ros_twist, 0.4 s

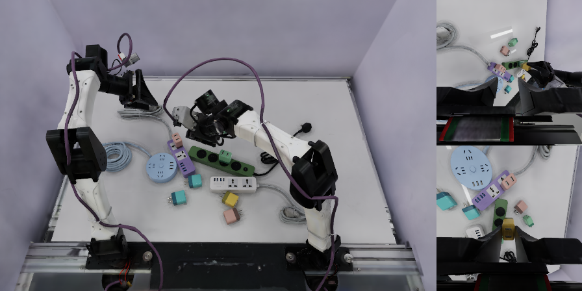R 356 49 145, 31 49 -82, 95 -19 25, 26. L 443 230 210, 28 -73 -62, -25 -68 69, 52. Camera -162 -4 934, 52 1 -85, 1 -100 -1

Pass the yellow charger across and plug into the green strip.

right_twist: {linear: {x: 0.018, y: -0.002, z: -0.037}, angular: {x: 0.07, y: 0.29, z: -0.25}}
right_gripper: {position: 0.000}
left_twist: {linear: {x: 0.001, y: -0.002, z: 0.000}, angular: {x: -0.01, y: 0.01, z: 0.00}}
left_gripper: {position: 0.051}
